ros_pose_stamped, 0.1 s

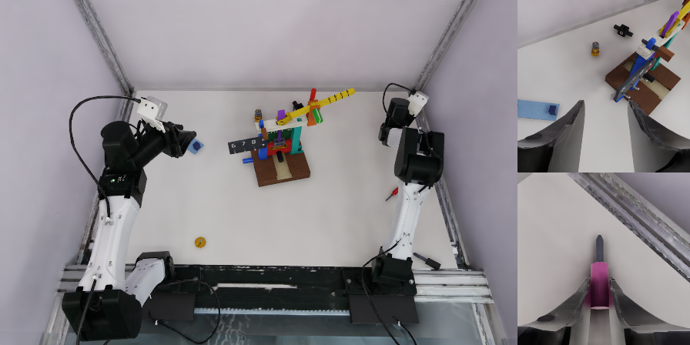R 587 -489 25, 69 -62 -39, -68 -73 -3, 16. L 318 229 320, 82 -55 -14, -54 -83 12, 37. Camera -185 27 990, 49 1 -87, 1 -100 -1
right_pose: {position: {x: 0.5873, y: -0.4893, z: 0.0249}, orientation: {x: 0.772, y: -0.312, z: 0.521, w: 0.188}}
right_gripper: {position: 0.0156}
left_pose: {position: {x: 0.3177, y: 0.2293, z: 0.3198}, orientation: {x: 0.735, y: -0.177, z: 0.614, w: 0.227}}
left_gripper: {position: 0.0375}

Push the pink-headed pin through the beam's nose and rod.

right_pose: {position: {x: 0.5849, y: -0.4842, z: 0.0554}, orientation: {x: 0.780, y: -0.306, z: 0.512, w: 0.188}}
right_gripper: {position: 0.0000}
left_pose: {position: {x: 0.3175, y: 0.2291, z: 0.3199}, orientation: {x: 0.735, y: -0.177, z: 0.614, w: 0.227}}
left_gripper: {position: 0.0374}
